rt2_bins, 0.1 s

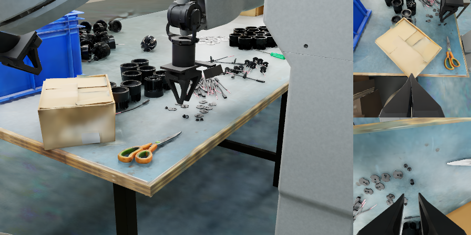R 385 -29 53, 0 0 -100, 9 100 0, 28. L 542 285 182, 2 -64 -77, -100 -4 0, 0. Camera -167 820 426, 52 -76 -39, -83 -56 0

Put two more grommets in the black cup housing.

0 128 128 126 128 128 128 173 128 128 128 128 128 128 255
